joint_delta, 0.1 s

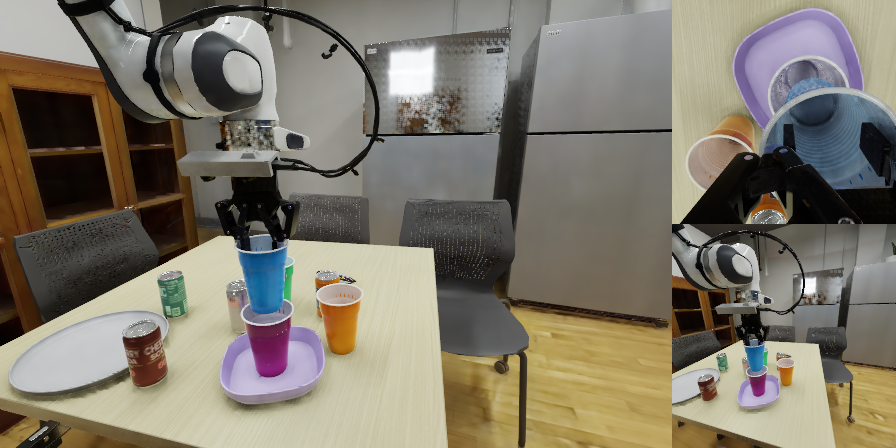R joints -5 3 -4 -140 -1 143 -10, 477 -75 226, 0 0 -100, 0 100 0, 52. Camera 1 -323 420, 94 23 -26, 23 -97 -3

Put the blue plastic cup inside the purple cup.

R498568499493508573493501
